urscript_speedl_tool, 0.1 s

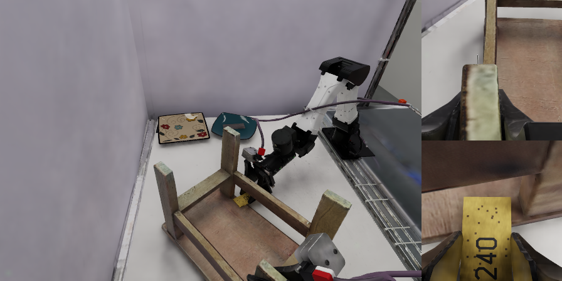R 111 612 507, -77 39 -50, -52 6 85, 37. L 76 418 182, -67 10 74, 74 -3 67, 19. Camera 644, 0 61 79, 100 0 0

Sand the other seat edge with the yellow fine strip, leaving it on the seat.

speedl(in_tool([-0.024, -0.303, -0.021, 0.55, 0.00, -0.36]), a=5) # right
rq_move(255) # right
speedl(in_tool([0.000, 0.000, 0.000, 0.00, 0.00, 0.00]), a=5) # left
rq_move(255) # left
